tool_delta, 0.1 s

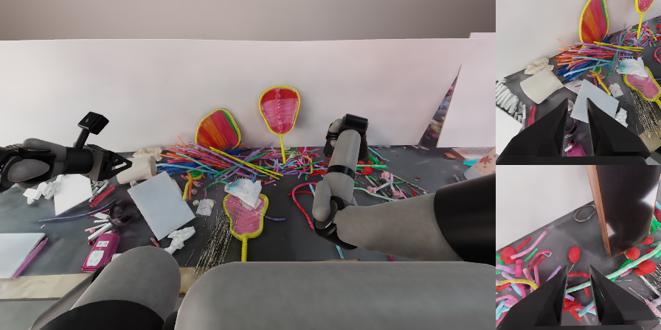R 345 507 543, 23 87 43, 89 -2 -45, 35. L -334 350 354, 31 69 65, 91 -2 -42, 30. Base. Camera 553, 0 71 70, 100 0 0

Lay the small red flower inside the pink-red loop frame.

R501497499501500500501 L500500500500500500501 B500500500
